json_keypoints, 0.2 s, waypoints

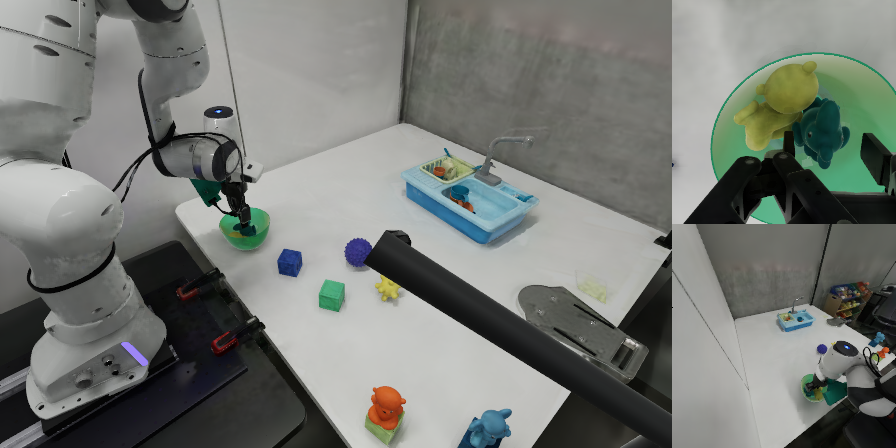R 382 289 89, 2 8 -100, 11 99 9, 56. Camera 62 -545 752, 50 60 -63, 77 -64 0
{"arm": {"points": [379.5, 278.6, 208.8, 377.7, 251.1, 86.0, 385.7, 326.1, 92.5]}}

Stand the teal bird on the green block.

{"arm": {"points": [384.7, 284.8, 191.5, 384.0, 255.7, 69.1, 392.7, 330.3, 74.5]}}
